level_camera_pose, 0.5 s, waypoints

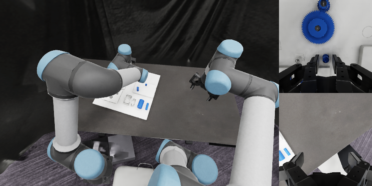R 319 657 404, -1 100 -2, 72 -1 -69, 85. L -70 928 685, -1 100 -1, 95 0 -30, 27. Camera 963, 2 85 52, 100 -3 0
R580664351499600498572499431085 L483732421499600499595500470027

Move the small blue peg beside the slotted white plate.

L483732421500600500595500470000
